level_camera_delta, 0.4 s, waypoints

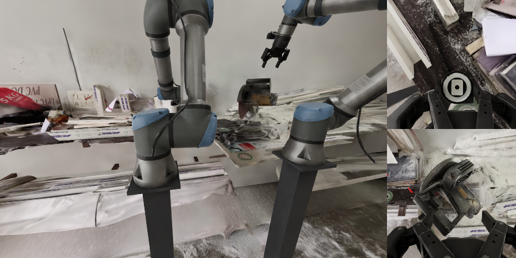R 466 -107 925, -8 89 46, 98 0 18, 87. L -110 274 973, -32 94 13, 39 0 92, 57. Camera 312, 0 29 96, 100 1 0

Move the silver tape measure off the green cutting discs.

L493512502500496500483
